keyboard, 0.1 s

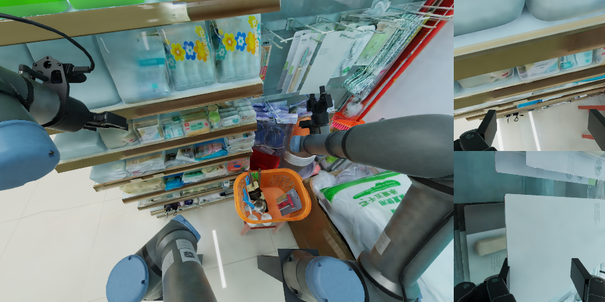R 421 447 644, -19 -66 72, 17 -75 -64, 60. L -347 332 306, -2 87 48, 100 1 2, 88. Camera 1617, -1 83 55, 100 2 0

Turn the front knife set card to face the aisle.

R> d3 s11 i2 j1 x2
